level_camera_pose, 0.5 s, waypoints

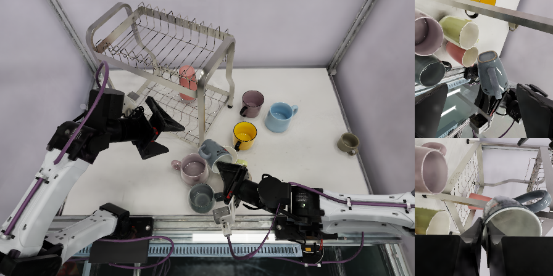R 21 634 263, -86 23 46, -18 -97 14, 5. L -113 560 323, 65 62 43, 57 -78 27, 90. Camera 848, -2 87 50, 100 2 0
R505658316414523546482403514005 L472640331565562543557422527090

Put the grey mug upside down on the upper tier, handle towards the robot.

R500651313409509539488401493000 L472634323571563531551423540091
